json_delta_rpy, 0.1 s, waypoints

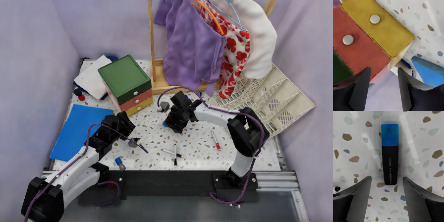R 264 -41 39, 16 41 -90, 91 -41 -2, 55. L 278 225 108, 73 -30 -61, -39 55 -73, 46. Camera -167 11 968, 49 0 -87, 0 -100 0

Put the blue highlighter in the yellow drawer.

{"right": {"position": {"x": 8.6, "y": 18.4, "z": -4.2}, "rotation": {"roll": 2.1, "pitch": -1.5, "yaw": 0.6}}, "left": {"position": {"x": -0.2, "y": -0.1, "z": -0.6}, "rotation": {"roll": -0.3, "pitch": 0.1, "yaw": 0.4}}}
